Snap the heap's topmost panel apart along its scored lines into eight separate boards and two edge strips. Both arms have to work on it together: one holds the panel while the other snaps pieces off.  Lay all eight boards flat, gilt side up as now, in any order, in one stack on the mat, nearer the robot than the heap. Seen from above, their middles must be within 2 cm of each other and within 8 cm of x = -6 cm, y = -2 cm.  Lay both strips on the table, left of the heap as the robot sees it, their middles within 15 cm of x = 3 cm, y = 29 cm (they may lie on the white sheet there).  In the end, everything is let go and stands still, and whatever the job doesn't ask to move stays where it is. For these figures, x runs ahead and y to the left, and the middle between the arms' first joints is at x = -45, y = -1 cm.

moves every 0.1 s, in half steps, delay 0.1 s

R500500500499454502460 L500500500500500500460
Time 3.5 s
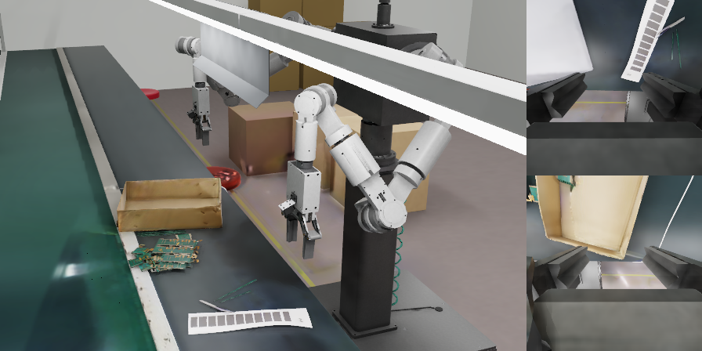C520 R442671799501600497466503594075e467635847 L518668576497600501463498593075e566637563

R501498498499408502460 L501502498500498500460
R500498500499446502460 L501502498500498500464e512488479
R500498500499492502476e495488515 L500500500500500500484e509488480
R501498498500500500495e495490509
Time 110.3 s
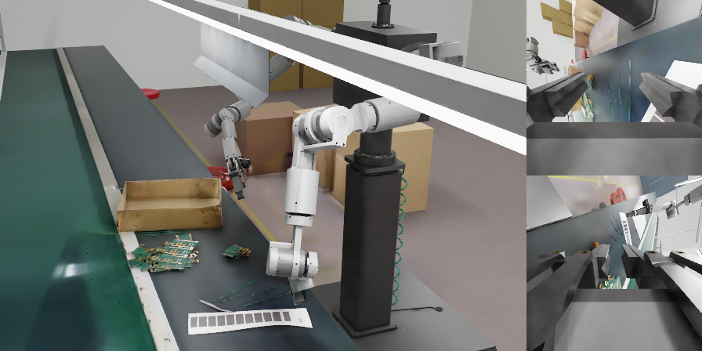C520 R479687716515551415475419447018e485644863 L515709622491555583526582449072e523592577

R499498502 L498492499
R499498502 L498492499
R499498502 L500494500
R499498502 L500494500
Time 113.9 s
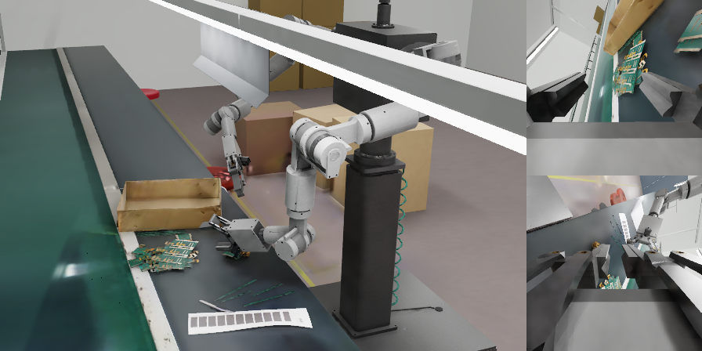C520 R478685717515551415475419447018e485643864 L455698663422531554552581528072e523601587

L484530528527458465500e505524515
L499534527528462463500e506524513
L513540530529466461500e506522513
L523540536527468461500e506522513
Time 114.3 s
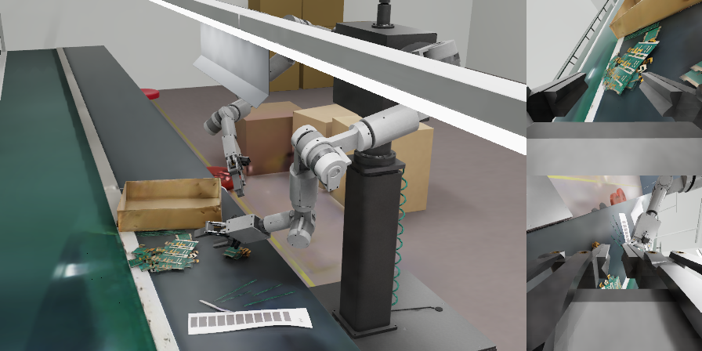C520 R478685717515551415475419447018e485643864 L453706669419544538558556559072e524606591

L535540540527470461500e507522511
L544538543527474461500e507522511
L548532545524478464500e507518509
L548526545522480468500e507518509
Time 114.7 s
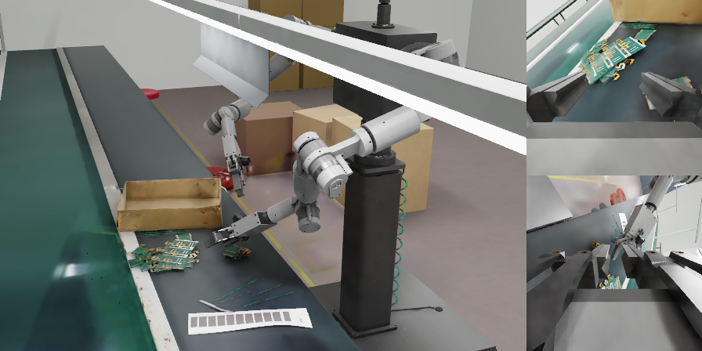C520 R478685717515551415475419447018e485643864 L462713678427560532556526579072e525610593

L547522542520482469500e506516506
L543516539516488474500e504512506
L535510532514490479500e503510503
L525508524509494486500e503508503
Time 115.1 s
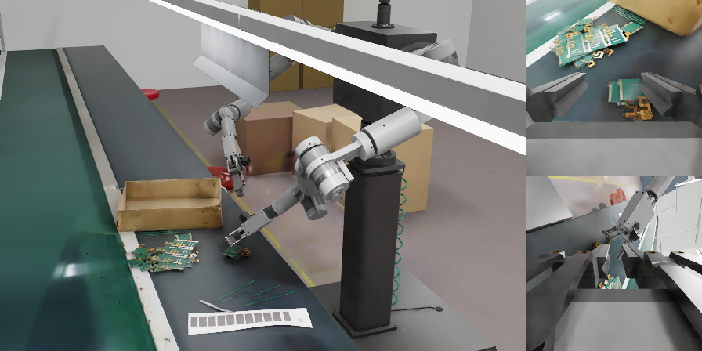C520 R478685717515551415475419447018e485643864 L471717686436569533550505586072e526613594

L514504514505496491500e501504503
L505502504e500502500
L502500501
hold
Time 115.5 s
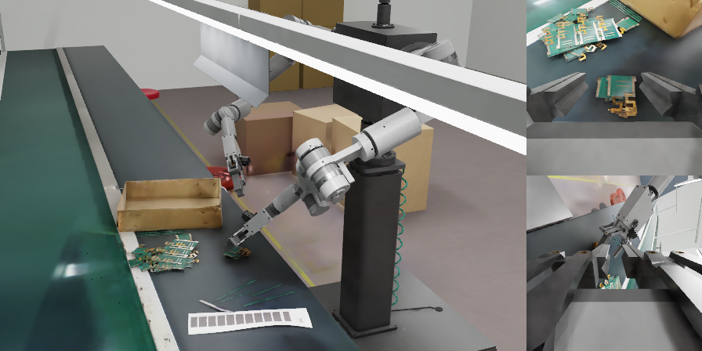C520 R478685717515551415475419447018e485643864 L473718688438571534549501587072e526613594

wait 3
L499502502
L499504502499502502500
L499504502
L499504504497500501500
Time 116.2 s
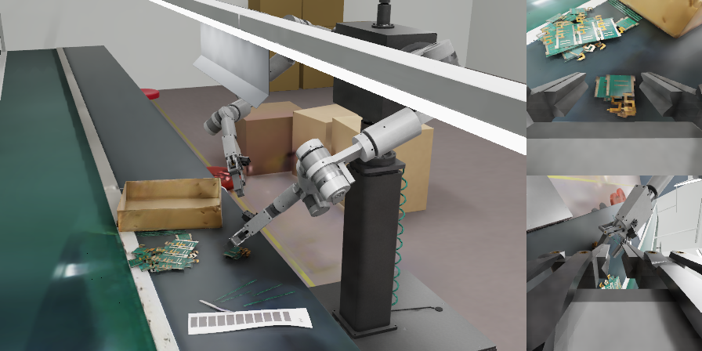C520 R478685717515551415475419447018e485643864 L473718688438571534549501587072e526614595

L499504504
L499504502497502501500
L499504502
L499504504
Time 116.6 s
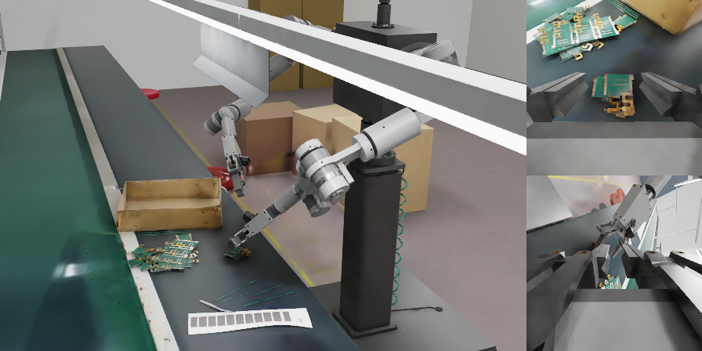C520 R478685717515551415475419447018e485643864 L473719689438571534550503587072e526614596

L499504504499500502500
L497504501497502501500
L499506502
L501506503
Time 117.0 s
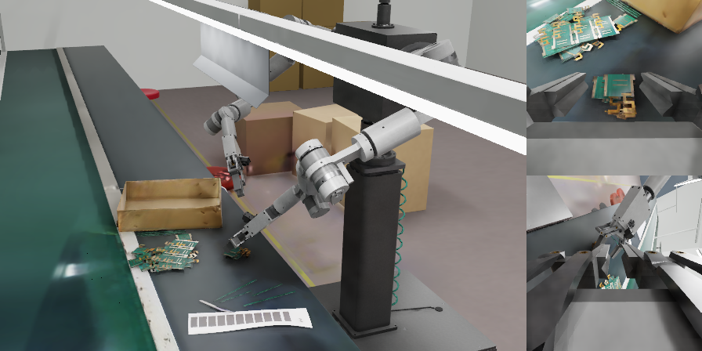C520 R478685717515551415475419447018e485643864 L472720689438571533551504586072e526615597

L499504502497500501500
L499504502
L499504502
L499504502
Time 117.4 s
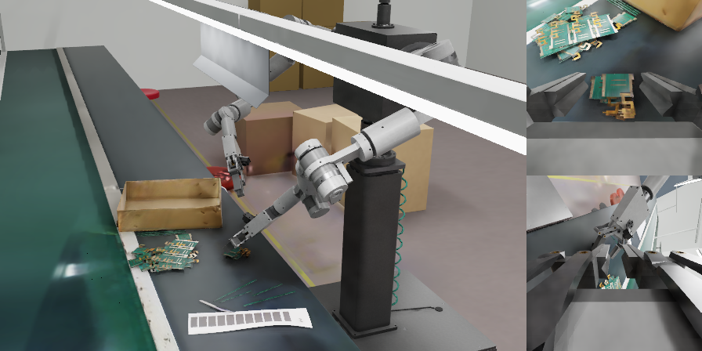C520 R478685717515551415475419447018e485643864 L472720690438571533551505586072e526615598

L500506500
L498506499
L500504500
L502504501
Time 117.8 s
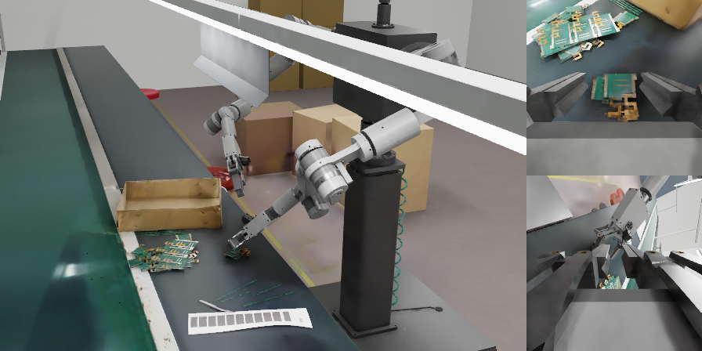C520 R478685717515551415475419447018e485643864 L472721689437571532551506586072e526615599

L500506500
hold
hold
hold
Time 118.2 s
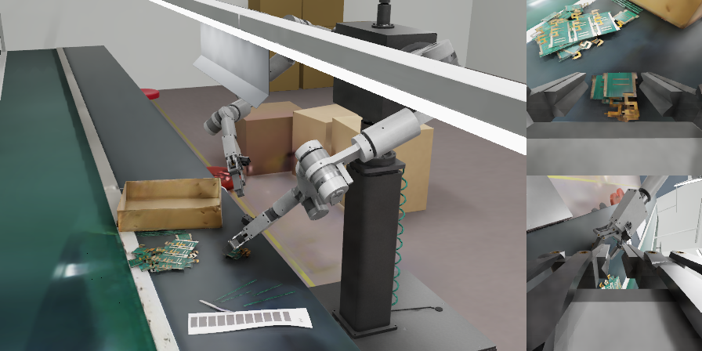C520 R478685717515551415475419447018e485643864 L472722690438571533551505586072e527616598

hold
L498502499504502499500
L494504498508502496500
L497508497
L497508501
L497508501
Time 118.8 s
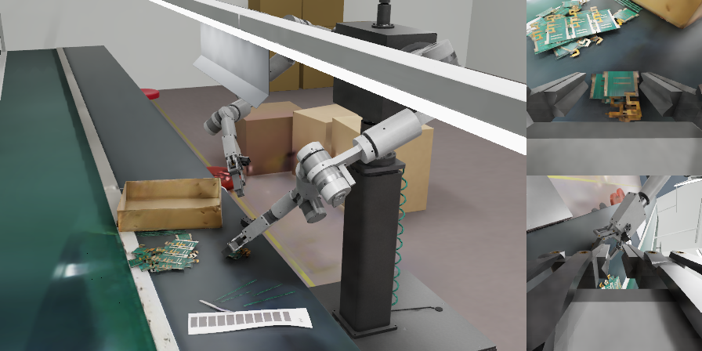C520 R479685717515551415475419447018e485643864 L471724689439571535551503586072e527617597

L499508502
L499506502
L503500503500500500494
L507496505500500500494
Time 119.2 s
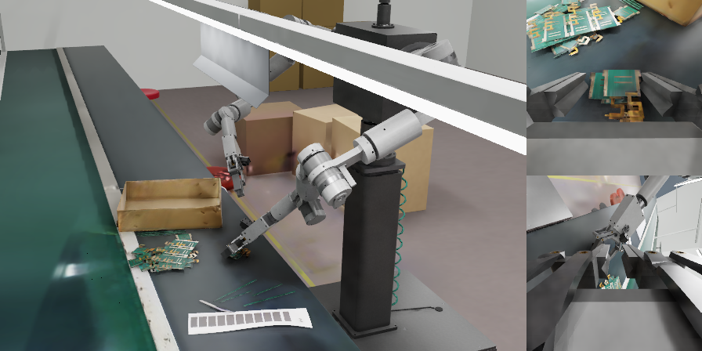C520 R479685717515551415475419447018e485643864 L472725690439571535551502586070e528617597

L505496504502502501487
L503496503502502501491
L504496501500500500495
L504498501
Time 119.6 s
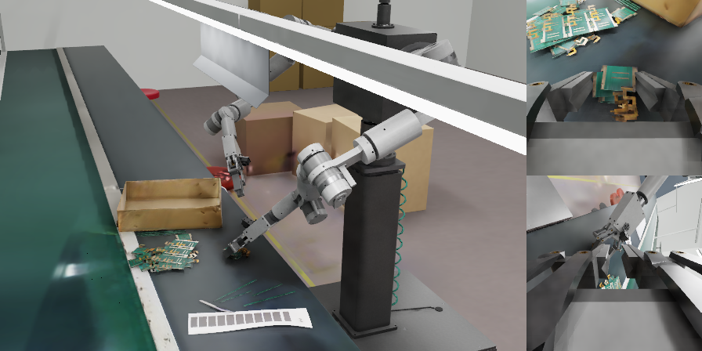C520 R479685717515551415475419447018e485643864 L473724690439571535552502586058e528617598

hold
L501498503502500501492
L503498503502500501492
L503498503500500500495
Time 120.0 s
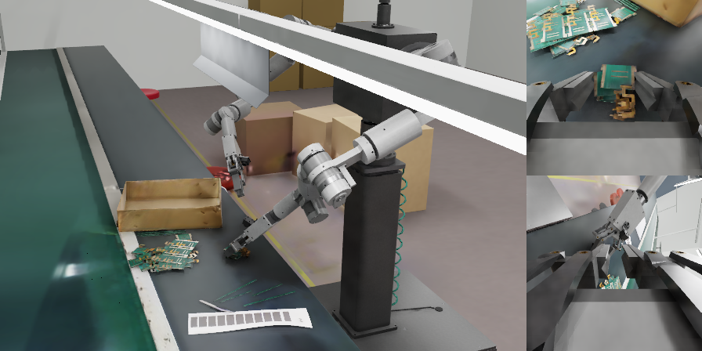C520 R479685717515551415475419447018e485643864 L473724690439571535552503586050e528617598

L503498503
hold
hold
hold
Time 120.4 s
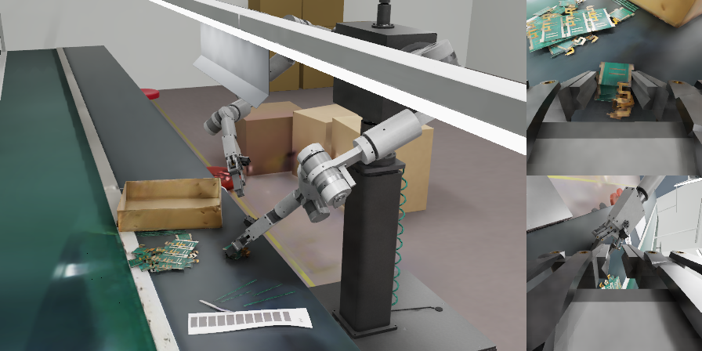C520 R479685717515551415475419447018e485643864 L474723691438571535551502586049e528618598

hold
L500500500501502498511
L500500500501500498511
L498500499500500500508
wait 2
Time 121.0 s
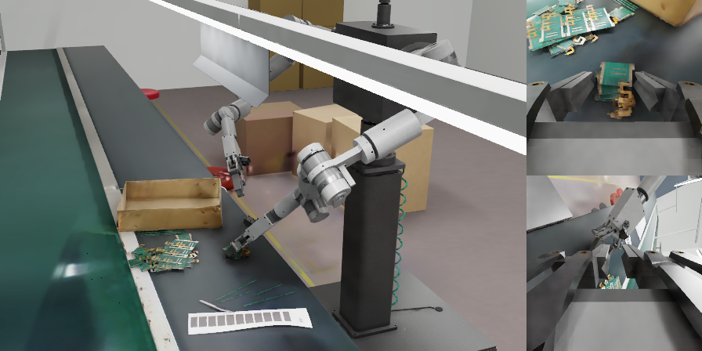C520 R479685717515551415475419447018e485643864 L474723691439571535552502586059e527617598

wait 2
L498482499
L497464501
L487472508498504493482
L480488514495508485482
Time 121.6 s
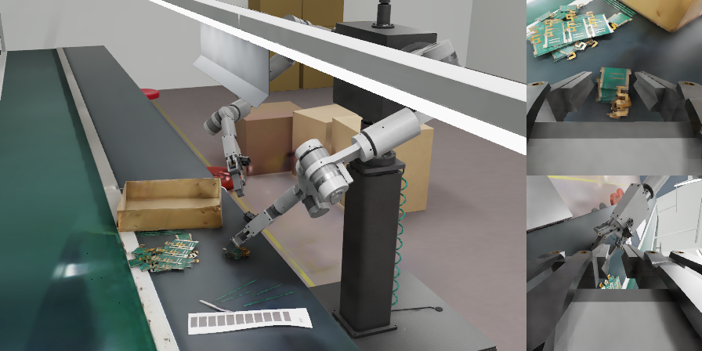C520 R479685717515551415475419447018e485643864 L473719692442573536553501585054e525612599

L478490515493508485487
L486492510496504492500
L484496509494500492479
L481502512492500487478
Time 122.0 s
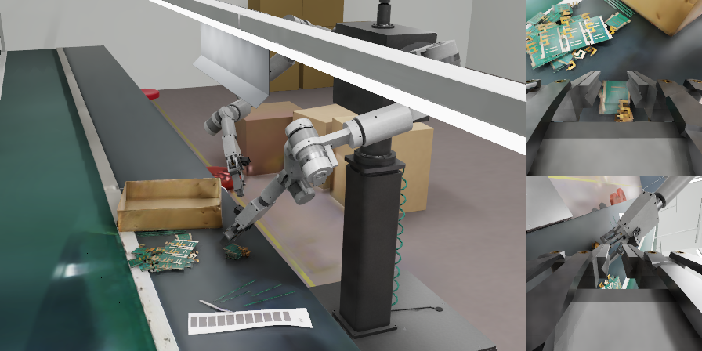C520 R479685717515551415475419447018e485643864 L470719694450580534556500583032e519601605

L481498517492500487485
L486498510494500492500
L488502509494500492500
L488510509493500491500
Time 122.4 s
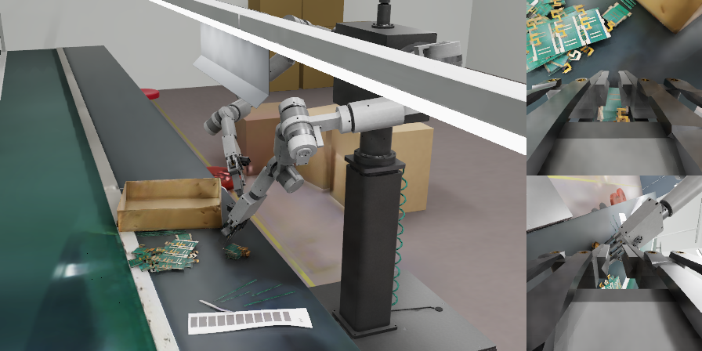C520 R479685717515551415475419447018e485643864 L467720695457585529556500583014e515592616

L490508509493500491500
L493506508494500492500
L494506504
L497508501
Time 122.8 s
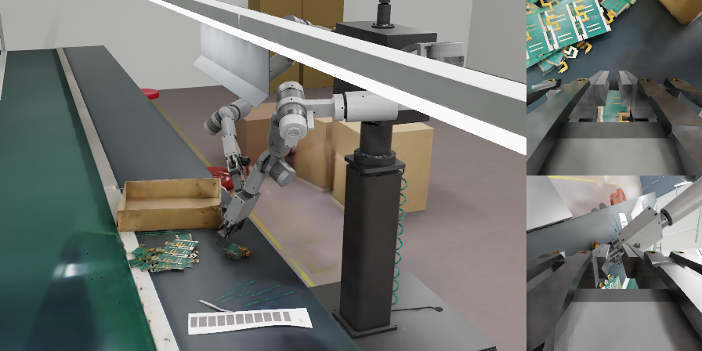C520 R479685717515551415475419447018e485643864 L465721698461588526556500583014e514587626

L501512498
L503508499
L505502498
L506500496
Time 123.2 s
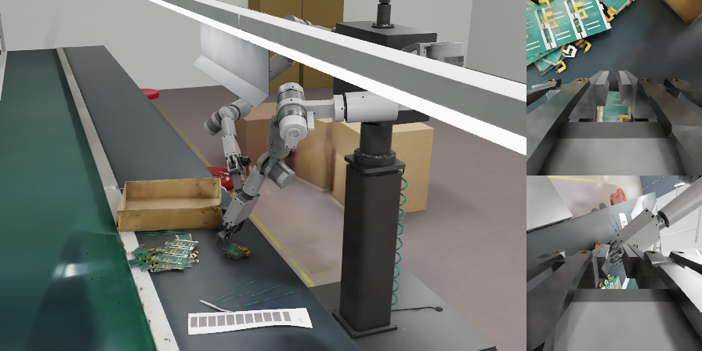C520 R479685717515551415475419447018e485643864 L465722697461588526556500583014e515588626

L506500496
L506500496
L504500495
L504500495
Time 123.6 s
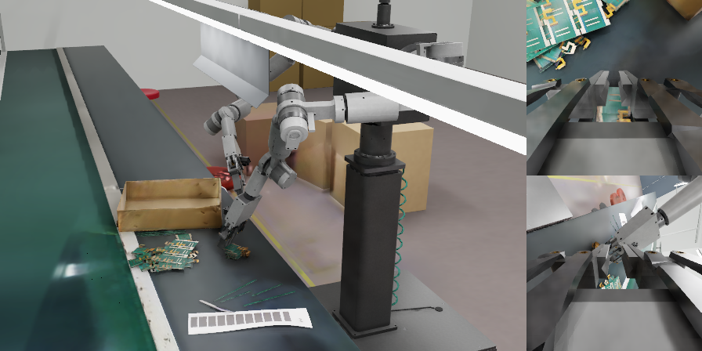C520 R479685717515551415475419447018e485643864 L466722696461588526556500583014e514588624

L503500497
L503500497
hold
L503500497
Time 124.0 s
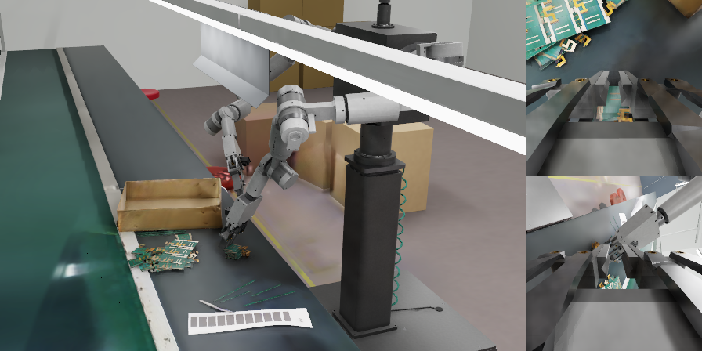C520 R479685717515551415475419447018e485643864 L467722696461588526556500583014e514588623

L503500497
L503500497
L503500497
L503500497
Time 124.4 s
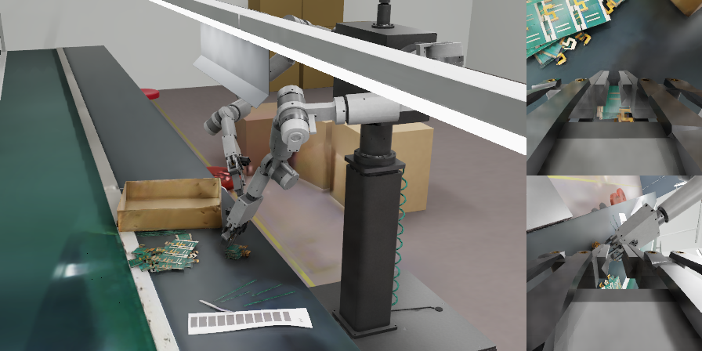C520 R479685717515551415475419447018e485643864 L468722695461588526556500583014e514589622

L503500497
L503500497
L503500497
hold
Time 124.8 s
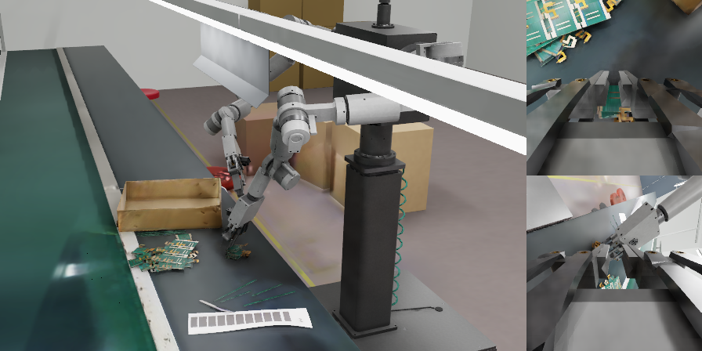C520 R479685717515551415475419447018e485643864 L469722694461588526556500583014e514589621

hold
hold
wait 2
L501500496
L505500493
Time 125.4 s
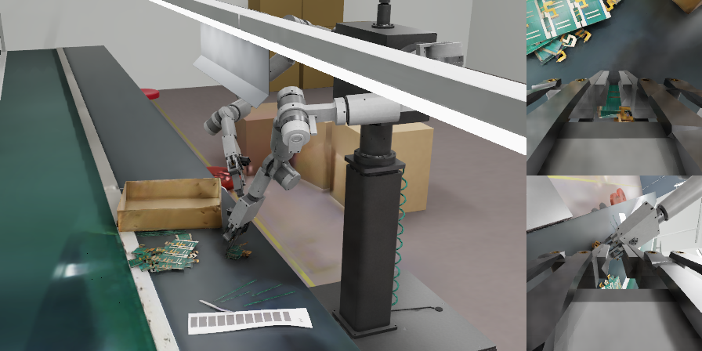C520 R479685717515551415475419447018e485643864 L469722694461588526556500583014e515589621

L506500494
L505500493
L501486498
L495472502
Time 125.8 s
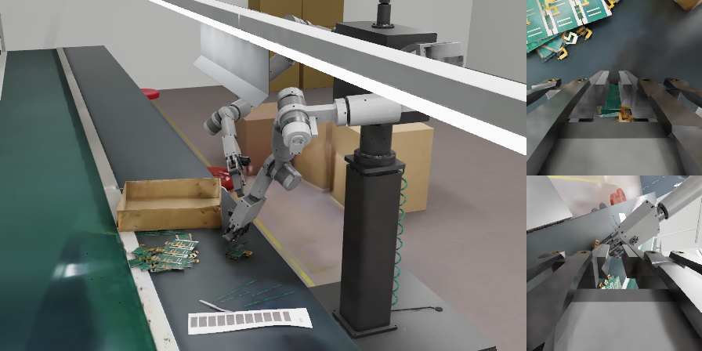C520 R479685717515551415475419447018e485643864 L470722693461589526556500583014e515589616

L501444496507500511516
L508420488514500520516
L518420474515502522526
L525424464515500524518
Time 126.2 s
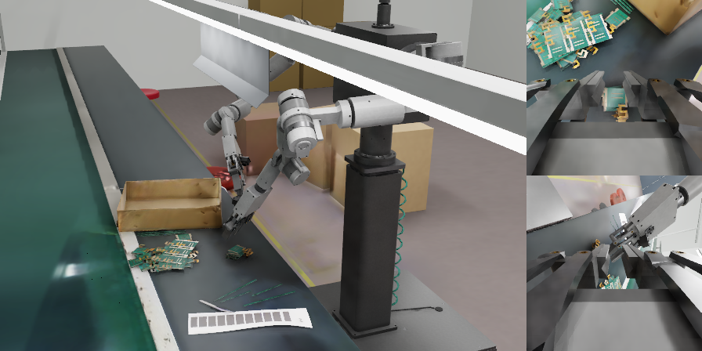C520 R479685717515551415475419447018e485643864 L472706691452581534557500582034e516588605

L516458478508500513511
L507494492
hold
hold
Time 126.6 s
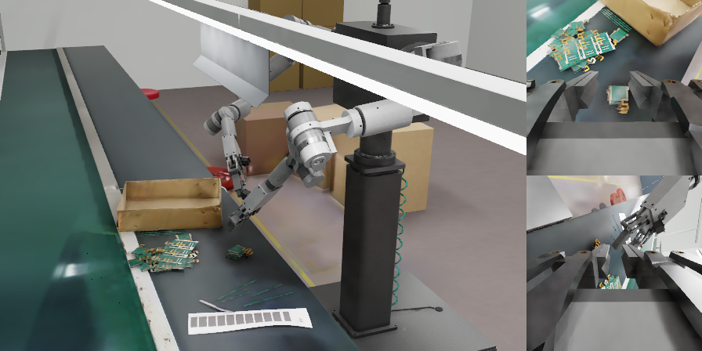C520 R479685717515551415475419447018e485643864 L474701688447577536556501583044e519591594

hold
hold
hold
hold
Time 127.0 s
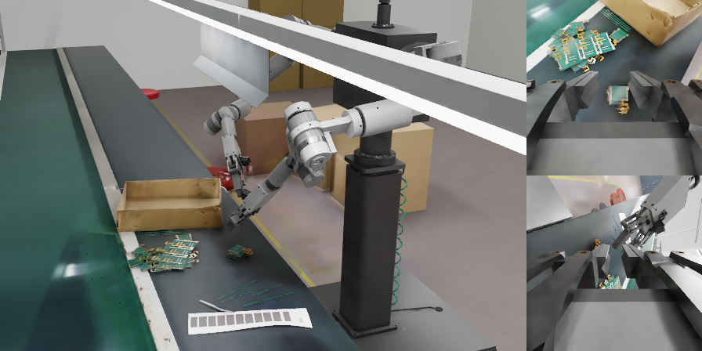C520 R479685717515551415475419447018e485643864 L474701688447577536556501583044e519591594

hold
hold
hold
hold
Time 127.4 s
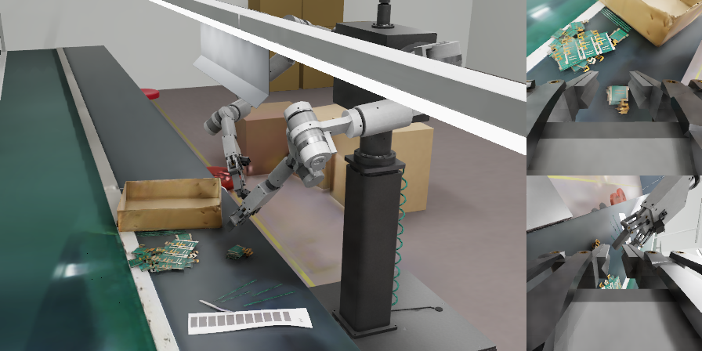C520 R479685717515551415475419447018e485643864 L474701688447577536556501583044e519591594

hold
hold
hold
hold
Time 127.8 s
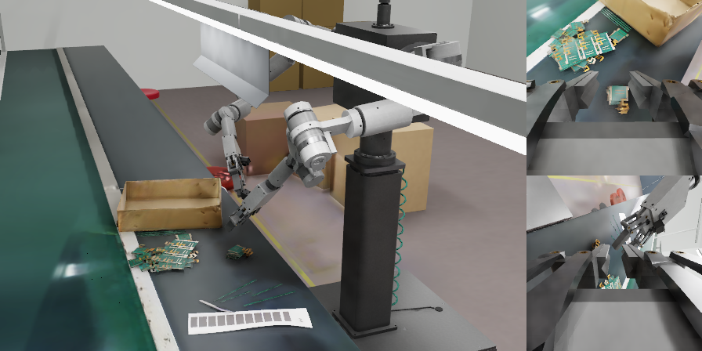C520 R479685717515551415475419447018e485643864 L474701688447577536556501583044e519591594

done
